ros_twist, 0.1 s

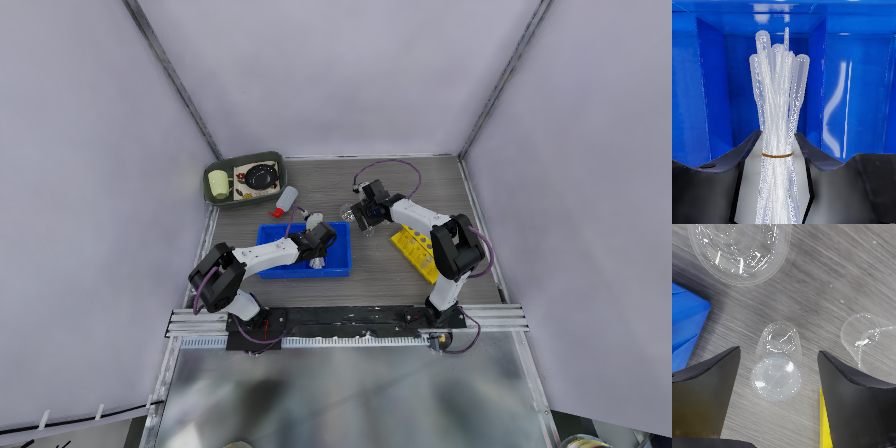R 353 -102 73, 44 25 -86, 50 -87 0, 70. L 250 97 55, 60 -2 -80, 0 -100 3, 24. Camera -165 6 966, 50 2 -87, -1 -100 -3

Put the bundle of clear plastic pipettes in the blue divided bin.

right_twist: {linear: {x: -0.004, y: -0.006, z: -0.026}, angular: {x: 0.01, y: 0.03, z: 0.00}}
right_gripper: {position: 0.070}
left_twist: {linear: {x: -0.010, y: 0.010, z: -0.029}, angular: {x: 0.03, y: 0.02, z: 0.00}}
left_gripper: {position: 0.000}
